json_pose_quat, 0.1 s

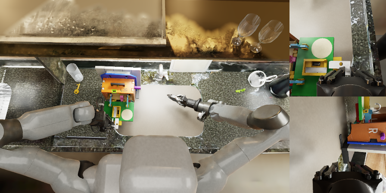R 453 -165 86, 42 82 -39, 14 36 92, 27. L 253 151 135, -1 -37 -93, -100 3 0, 14. Camera 50 -5 1217, 33 -1 -94, 1 -100 1
{"right": {"position": [0.453, -0.165, 0.086], "rotation": [0.141, 0.179, 0.814, 0.535], "gripper": 0.027}, "left": {"position": [0.253, 0.151, 0.135], "rotation": [0.136, 0.684, -0.704, 0.133], "gripper": 0.014}}

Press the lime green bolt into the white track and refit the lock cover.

{"right": {"position": [0.452, -0.167, 0.086], "rotation": [0.142, 0.180, 0.813, 0.536], "gripper": 0.028}, "left": {"rotation": [0.136, 0.685, -0.703, 0.133], "gripper": 0.000}}
